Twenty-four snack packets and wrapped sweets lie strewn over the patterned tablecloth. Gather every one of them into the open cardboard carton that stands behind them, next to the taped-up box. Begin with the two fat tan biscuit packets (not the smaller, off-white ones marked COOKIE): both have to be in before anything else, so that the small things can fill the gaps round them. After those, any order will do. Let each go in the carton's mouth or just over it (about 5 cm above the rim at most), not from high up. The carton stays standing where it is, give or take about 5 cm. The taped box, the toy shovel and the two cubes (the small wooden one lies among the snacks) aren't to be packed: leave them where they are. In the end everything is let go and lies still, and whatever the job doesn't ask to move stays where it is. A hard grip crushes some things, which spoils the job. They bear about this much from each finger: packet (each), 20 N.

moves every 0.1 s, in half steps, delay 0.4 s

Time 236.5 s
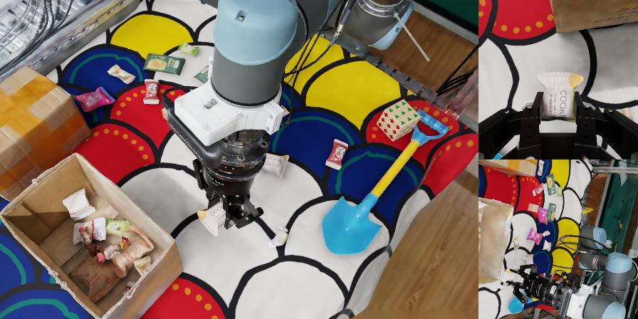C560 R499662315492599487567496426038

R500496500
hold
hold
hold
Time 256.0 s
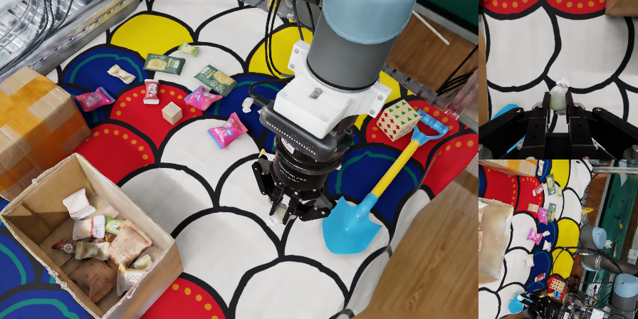C560 R518649311491598485581499441020

R299452446
R297474446
R294492445
R316520452
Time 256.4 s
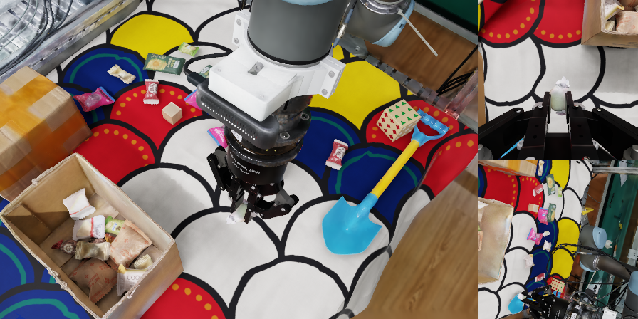C560 R498638305491598485581499441020

R340540458
R380550469
R415552478
R445544486502500499540
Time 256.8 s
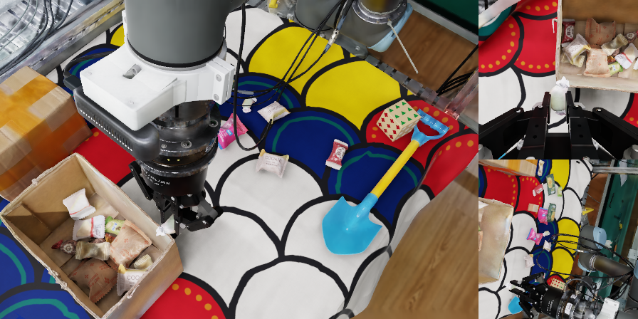C560 R477636299491598485581499441020

R468536491502500499540
R482524496499500498540
R490516497499500498540
R493510498499500498540
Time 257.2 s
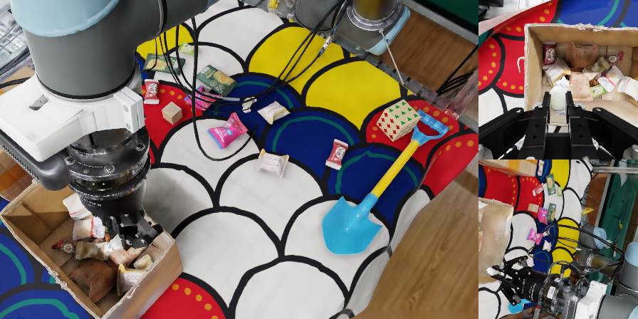C560 R463642296491598485581499441020

R497508500500500500529
R499506498500500500515
R499506498502500499514
R500504500502500499506
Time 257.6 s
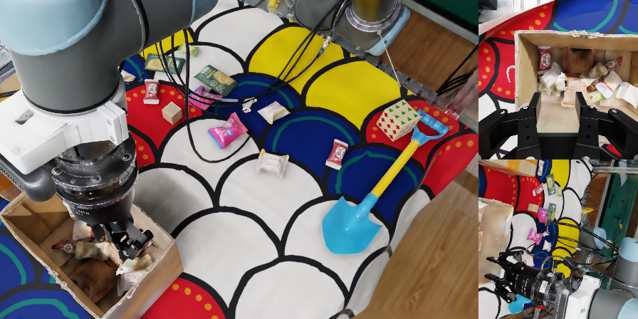C560 R461644295491598485581498441059

hold
hold
hold
hold
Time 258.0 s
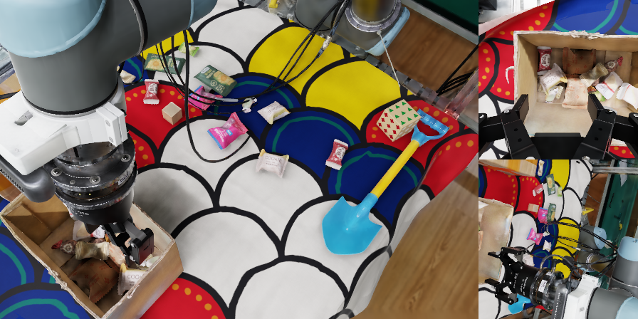C560 R461645295492599485581498441074

hold
hold
hold
hold
